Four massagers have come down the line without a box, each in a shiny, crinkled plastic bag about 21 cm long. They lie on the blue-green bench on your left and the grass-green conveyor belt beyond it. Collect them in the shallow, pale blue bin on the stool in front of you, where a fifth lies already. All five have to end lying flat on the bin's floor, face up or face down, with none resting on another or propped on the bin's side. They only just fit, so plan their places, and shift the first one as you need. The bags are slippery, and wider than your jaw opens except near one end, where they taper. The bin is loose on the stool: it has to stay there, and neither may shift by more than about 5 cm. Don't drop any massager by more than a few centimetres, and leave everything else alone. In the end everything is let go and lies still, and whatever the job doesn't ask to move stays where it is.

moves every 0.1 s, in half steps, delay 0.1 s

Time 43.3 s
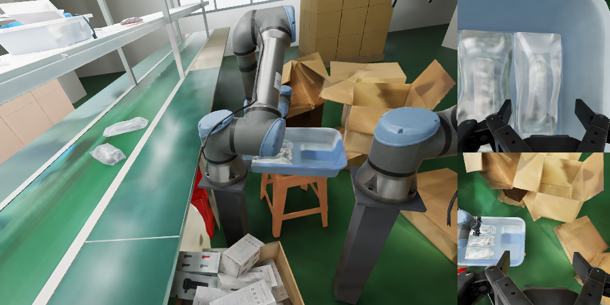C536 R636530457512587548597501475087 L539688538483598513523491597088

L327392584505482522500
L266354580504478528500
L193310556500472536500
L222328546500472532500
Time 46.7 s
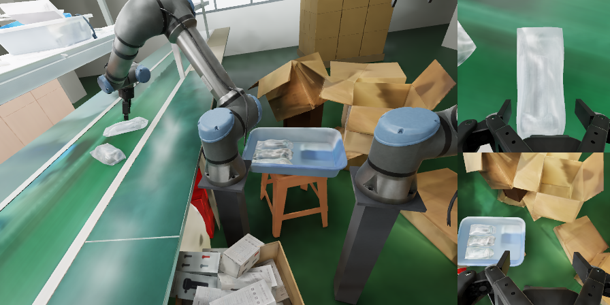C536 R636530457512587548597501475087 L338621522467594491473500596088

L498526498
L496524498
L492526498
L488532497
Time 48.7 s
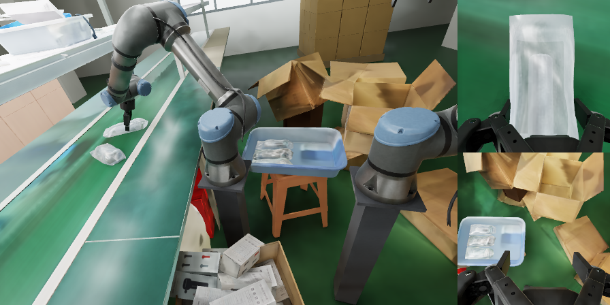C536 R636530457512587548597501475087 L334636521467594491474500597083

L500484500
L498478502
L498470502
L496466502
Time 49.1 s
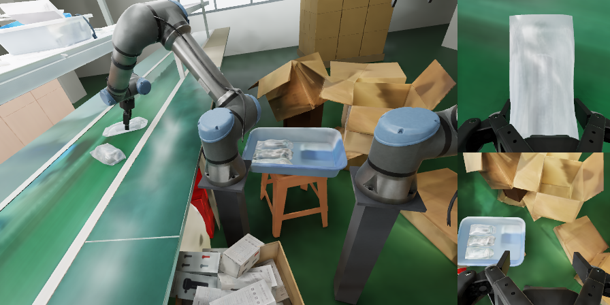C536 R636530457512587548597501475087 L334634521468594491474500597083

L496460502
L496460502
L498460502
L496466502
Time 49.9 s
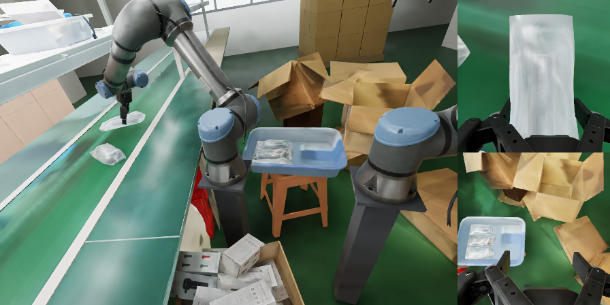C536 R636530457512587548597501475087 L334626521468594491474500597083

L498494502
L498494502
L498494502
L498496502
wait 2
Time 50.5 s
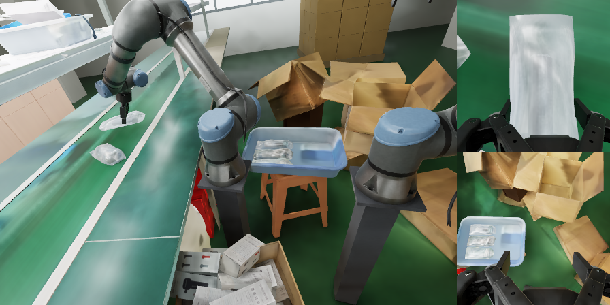C536 R636530457512587548597501475087 L334625521467594491474500597083

hold
L521500513500502500490
L581496545500514500490
L669494586500528498490
L761494611500544498490
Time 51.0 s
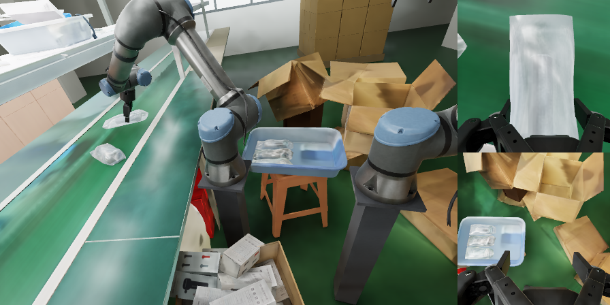C536 R636530457512587548597501475087 L346624528467594494481500598083

L691498575500532498490
L728498563500538498490
L775498548500546498490
L753500541498540498490
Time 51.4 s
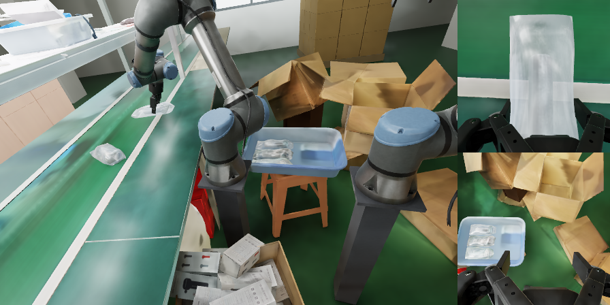C536 R636530457512587548597501475087 L383623541467594501502500600083

L749502509498542500490
L765506478498544498490
L739508476500542498490
L702506456500536498490
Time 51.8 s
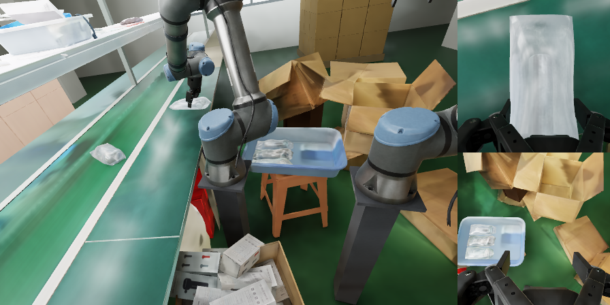C536 R636530457512587548597501475087 L439623542470595511534500594083

L685510443500536500490
L718514421498542498490
L629508444500526500490
L556504471498510500490
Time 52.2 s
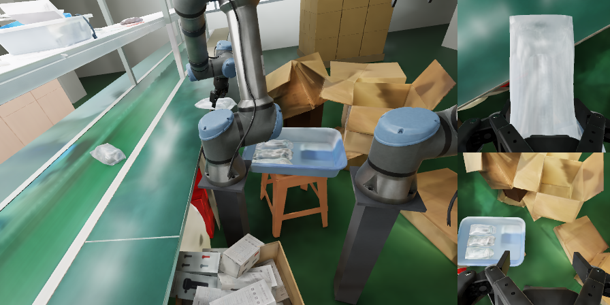C536 R636530457512587548597501475087 L467624533473595517551500586083

L514502491
L498502496
hold
hold
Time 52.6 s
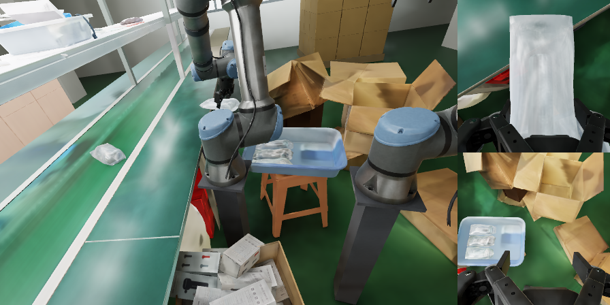C536 R636530457512587548597501475087 L471625531473595517554500584083

L512508503500504498490
L549522517500514498490
L604542536502530498490
L663564547502544498490
L713586542504556496490
L756606525504566496490
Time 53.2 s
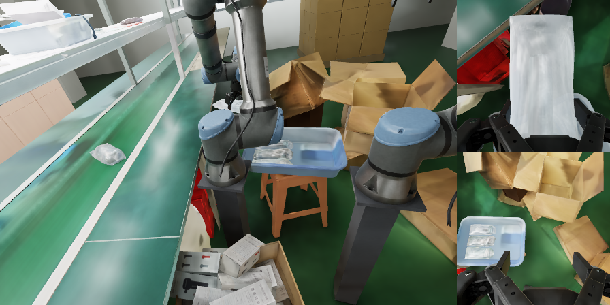C536 R636530457512587548597501475087 L491632537478595523569499572083

L786620495504574496490
L692582487502550498490
L698588458500550496490
L718602429502556496490
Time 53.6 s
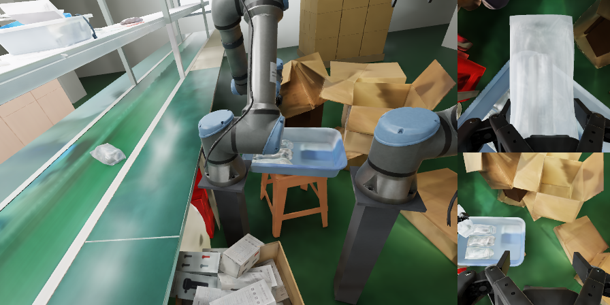C536 R636530457512587548597501475087 L534650537491595531591496541083

L698592430502550496490
L677590409502548498490
L678594387502550496490
L658586397500546496490
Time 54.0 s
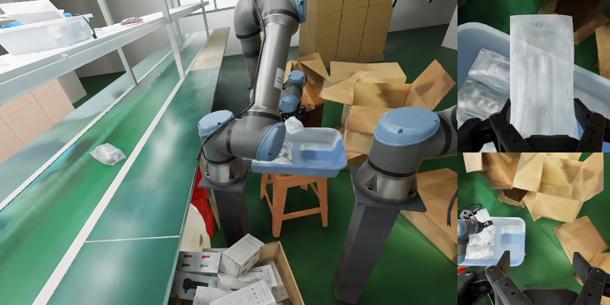C536 R636530457512587548597501475087 L575669520505594533600493505083

L626576396500538496490
L612570393502536498490
L628582368502542498490
L573552414502526498490
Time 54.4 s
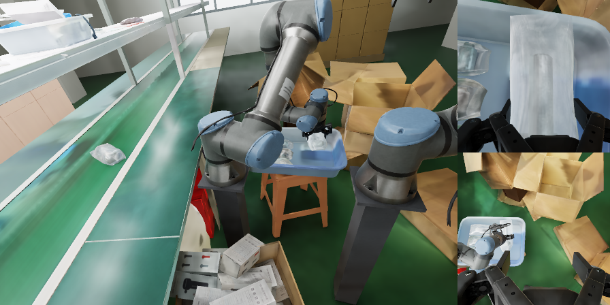C536 R636530457512587548597501475087 L598683500515594531598491480083

L530524462500512500490
L505508490
hold
hold
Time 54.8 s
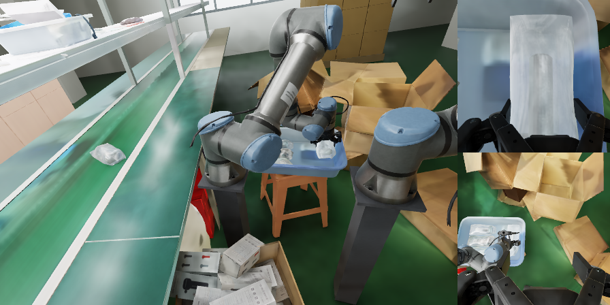C536 R636530457512587548597501475087 L601686495517594531596491475083

hold
L500514498
L502526496
L502530496500500498490
L502528498
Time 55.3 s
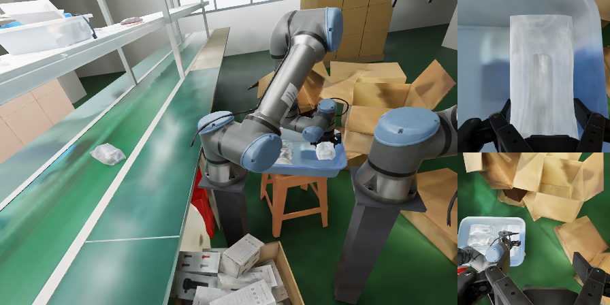C536 R636530457512587548597501475087 L601688495517594531596491475083

L500530498
L500534500
L500534500
L500534500
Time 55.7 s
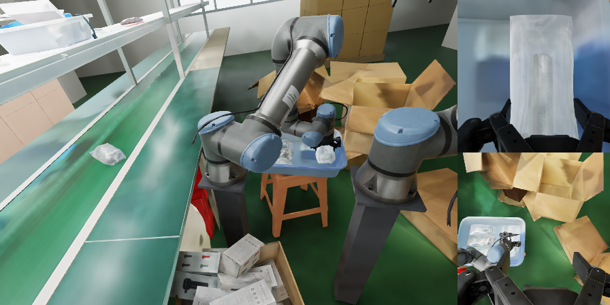C536 R636530457512587548597501475087 L601694494518594531596490475082

L500534500
L500534500
L500530500
L500526500
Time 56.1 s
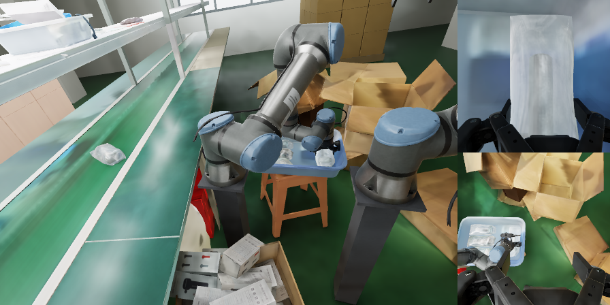C536 R636530457512587548597501475087 L601700494518594531596490475082

L500520500
L500518500
L500510500500500500514
L500506500500500500506
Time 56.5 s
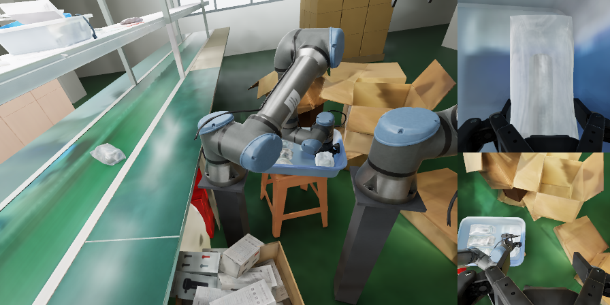C536 R636530457512587548597501475087 L601703494518594531596490475082

L500500502500500500506
L500500502
L500502500
hold
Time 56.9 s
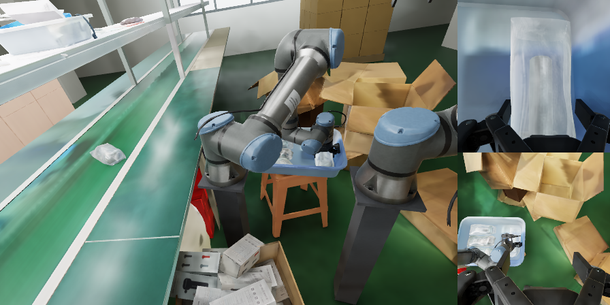C536 R636530457512587548597501475087 L601703494518593531596490475088

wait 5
L500498500
L500496500
L500488500
L502478500
L502470500
L500466502
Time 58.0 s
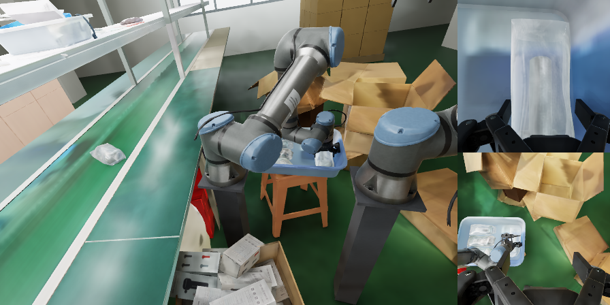C536 R636530457512587548597501475087 L601702494518594530596490475088

L500464500
L500462500
L500464500
L500464502
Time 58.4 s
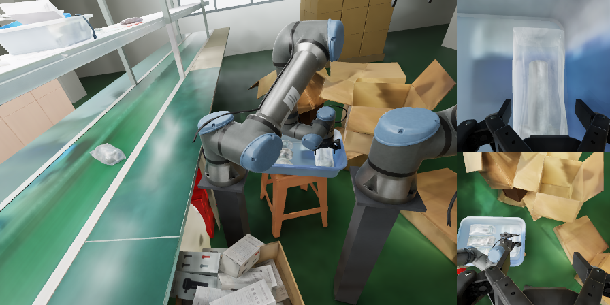C536 R636530457512587548597501475087 L601696494518594530596490475088

L500464502
L500468502
L500480500
L500492500
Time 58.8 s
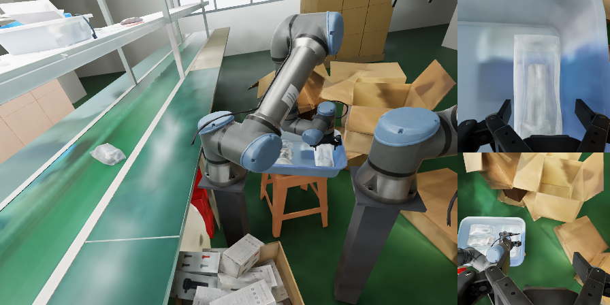C536 R636530457512587548597501475087 L602690494518594530596490475088

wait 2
L494494508502498500500
L476482531502492500500
L448466565504484500500
L414446599504476500500
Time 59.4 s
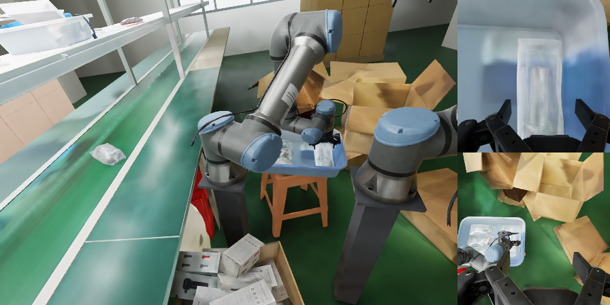C536 R636530457512587548597501475087 L599688497517593532597490478088

L379432621506470502500
L344416637506464502500
L308406644508458504500
L274396642508454504500
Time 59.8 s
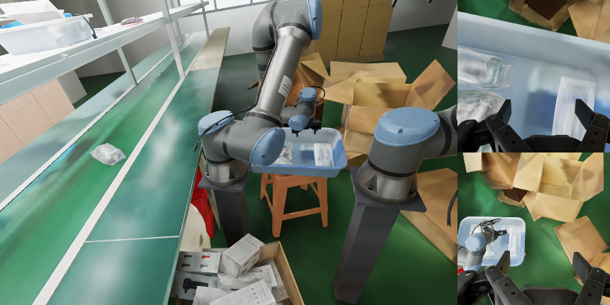C536 R636530457512587548597501475087 L576676519509592538600491497088

L243390627510448505500
L326428576506466504500
L311428559506464504500
L274418545506458504500
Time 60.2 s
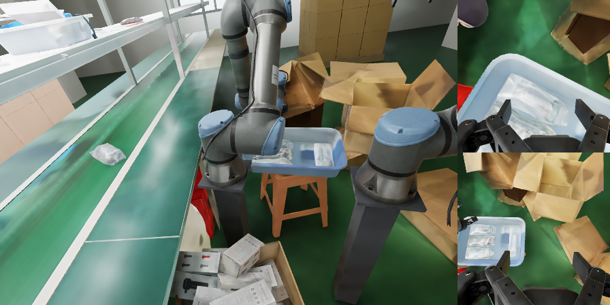C536 R636530457512587548597501475087 L538659539496590543597493523088

L296426538506462504500
L294428514506460506500
L267422492504456508500
L291430490504460506500
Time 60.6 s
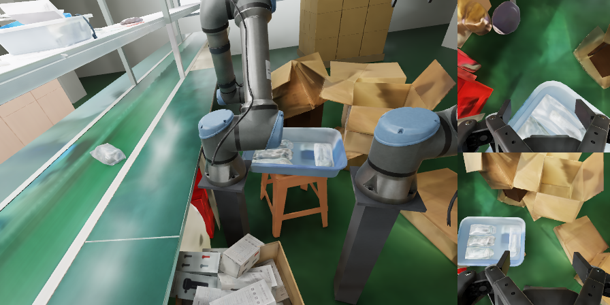C536 R636530457512587548597501475087 L501646544483588544589494546088

L302434468504462506500
L288432440504456506500
L308438445504460506500
L327442428502462506500
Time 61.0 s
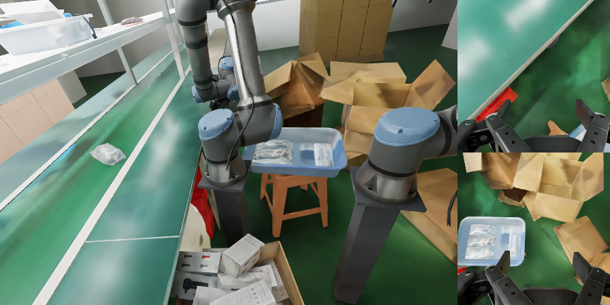C536 R636530457512587548597501475087 L460632538468586540573496569088

L324444404502458508500
L273424359503444510500
L309436351503448510500
L341444351500454508500
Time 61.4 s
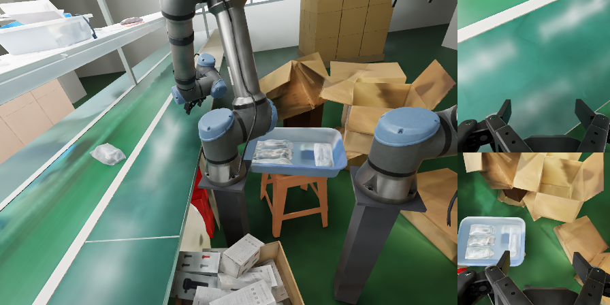C536 R636530457512587548597501475087 L427621519454583530551497586088

L374456359500458508500
L402464374498464506500
L428472394498470506500
L449480421498478504500
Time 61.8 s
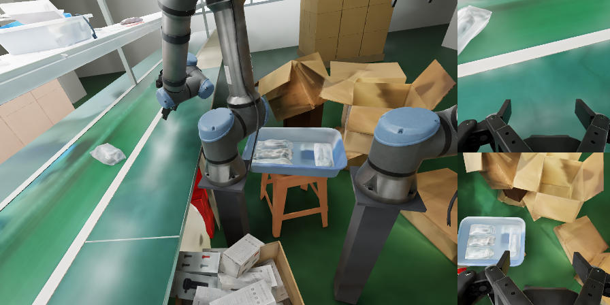C536 R636530457512587548597501475087 L404613494444581517528499596088

L471488452500486502500
L489496479
L498500494
hold
